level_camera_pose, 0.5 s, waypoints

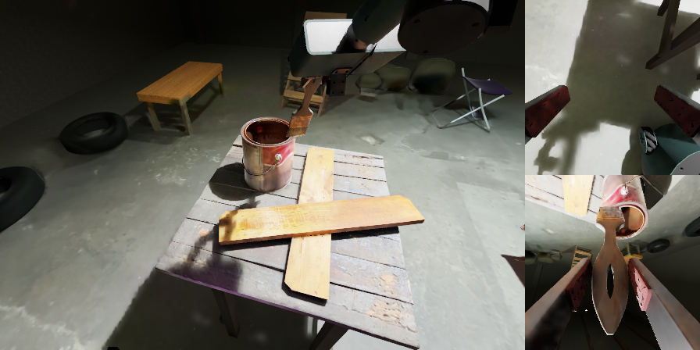R 106 160 455, -17 67 72, -97 -1 -22, 35. L -412 860 119, -1 90 44, 100 2 -2, 86. Base. Camera 553, 0 67 74, 100 0 0
R527540364483567572403499478035 L397715280499590544600502498086 B500500500

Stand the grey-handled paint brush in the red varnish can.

R527540364483567572403499478000 B520488525
